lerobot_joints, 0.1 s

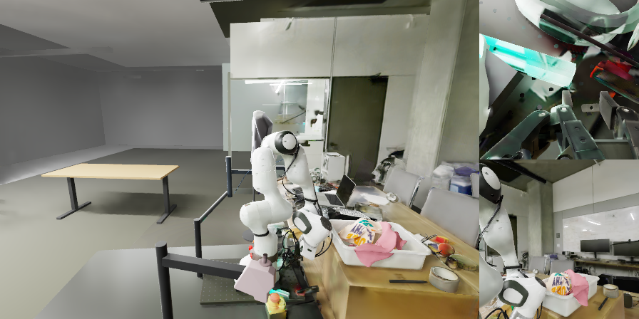R joints -70 -12 90 -175 65 136 12, 139 97 130, -36 35 -87, 80 59 -10, 30. Camera -115 -976 913, -1 98 -20, 100 1 0
{"j1.pos": -70.2, "j2.pos": -11.5, "j3.pos": 89.9, "j4.pos": -175.2, "j5.pos": 64.7, "j6.pos": 135.8, "j7.pos": 11.6, "grip.pos": 34}

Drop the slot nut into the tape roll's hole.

{"j1.pos": -68.9, "j2.pos": -11.8, "j3.pos": 89.3, "j4.pos": -175.3, "j5.pos": 65.4, "j6.pos": 135.9, "j7.pos": 11.2, "grip.pos": 35}
